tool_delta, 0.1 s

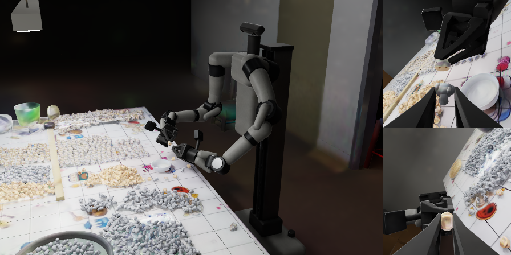R -104 674 1665, 13 -3 -99, -54 84 -10, 12. L -70 692 1620, -74 1 67, 55 59 60, 20. Camera 825, 0 34 94, 100 0 0

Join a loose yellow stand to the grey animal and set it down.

R500500500500500500488 L502499504503500499480
